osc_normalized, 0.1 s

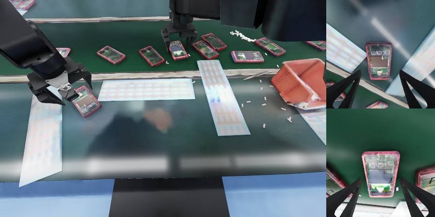R 724 -36 14, 0 0 -100, 25 -97 0, 86. L 447 293 51, 0 0 -100, -69 72 0, 85. Base. Camera 220 27 355, 50 0 -87, 0 -100 0

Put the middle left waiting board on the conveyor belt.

[0.000, 0.000, 0.000, 0.000, 0.000, 0.000, -0.72, 0.000, 0.000, 0.000, 0.000, 0.000, 0.000, -0.72, 0.000, 0.000, 0.000]
